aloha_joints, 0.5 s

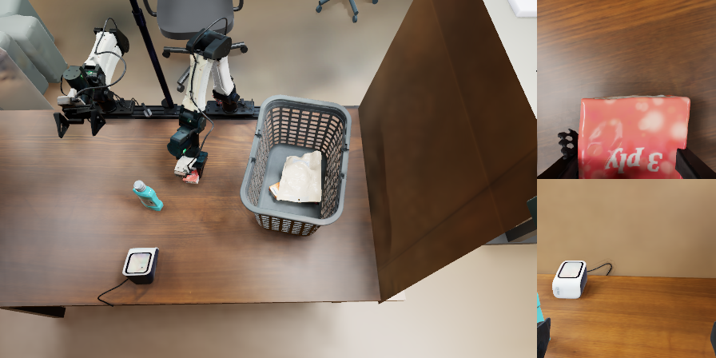R joints -4 0 1 1 -10 1, 246 -242 212, 100 9 1, 9 -100 -2, 104. L joints -26 94 40 -13 -6 -11, 303 124 24, 40 -8 -91, -23 -97 -2, 50. Camera 919 392 1192, -45 1 -89, 0 100 1
[-0.450, 1.648, 0.698, -0.222, -0.110, -0.194, 0.48, -0.074, 0.007, 0.010, 0.010, -0.167, 0.013, 1.00]

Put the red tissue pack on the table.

[-0.455, 1.653, 0.692, -0.217, -0.099, -0.194, 0.47, -0.074, 0.006, 0.010, 0.010, -0.167, 0.013, 1.00]
